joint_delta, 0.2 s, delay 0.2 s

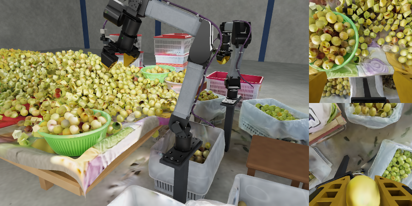R joints -55 80 81 -85 0 -31, 138 -548 565, 5 -8 -100, -41 -91 5, 31. L joints 14 77 98 -84 6 12, 271 396 670, 47 0 -88, 0 -100 0, 93. Camera -302 1019 823, 51 -79 -34, -84 -54 0

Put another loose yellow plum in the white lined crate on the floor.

R238619516588494594497
